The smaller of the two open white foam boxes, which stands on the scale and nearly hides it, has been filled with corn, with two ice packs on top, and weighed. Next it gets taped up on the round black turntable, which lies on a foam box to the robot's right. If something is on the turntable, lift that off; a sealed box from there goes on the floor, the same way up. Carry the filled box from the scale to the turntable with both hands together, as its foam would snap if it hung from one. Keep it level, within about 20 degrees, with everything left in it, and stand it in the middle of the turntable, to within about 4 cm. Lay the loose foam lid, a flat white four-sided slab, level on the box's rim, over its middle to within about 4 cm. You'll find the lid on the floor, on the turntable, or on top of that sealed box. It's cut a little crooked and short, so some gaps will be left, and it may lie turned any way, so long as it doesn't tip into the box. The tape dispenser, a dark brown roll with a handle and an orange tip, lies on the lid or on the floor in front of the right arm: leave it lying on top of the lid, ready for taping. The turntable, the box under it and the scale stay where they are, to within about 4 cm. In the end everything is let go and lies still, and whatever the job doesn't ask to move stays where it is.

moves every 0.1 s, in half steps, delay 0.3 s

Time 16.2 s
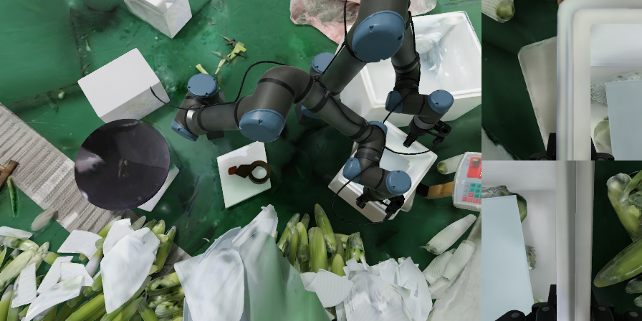C574 R615800298502600500435501424024 L672798356516598485435499424025

R355456530499518498490 L384464491500518500490
R355456530499520498490 L384464489501520498490
R357454533501520498490 L384464489500518500490
R357454531499520498490 L383466486500520500490
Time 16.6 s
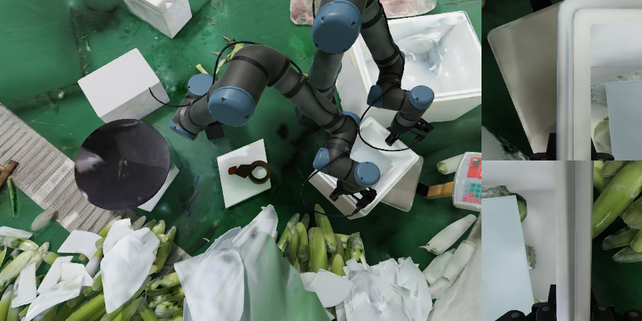C574 R585792303501600499426500432024 L648791355513598483427498432025

R357456533501520498490 L383466486500520500490
R357458533499520498490 L381468486500520500490
R357458533499520498490 L380466483500520500490
R355460532499520498490 L378468483500520500490
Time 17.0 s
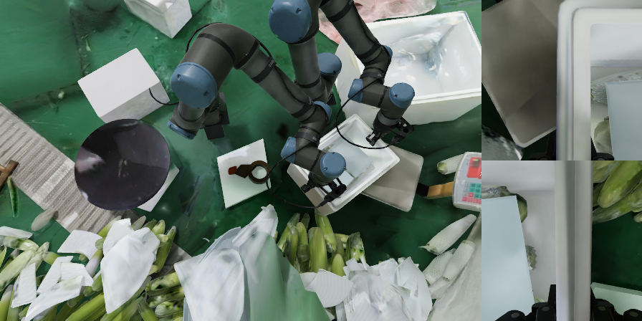C574 R558786309501600499419500442024 L627785353511598482419498441024

R355462530500520500490 L377468480500520500490
R354464530500520500490 L373470477500520500490
R354464528498520499490 L374470475500520500490
R352466527499520498490 L368472473498520499490
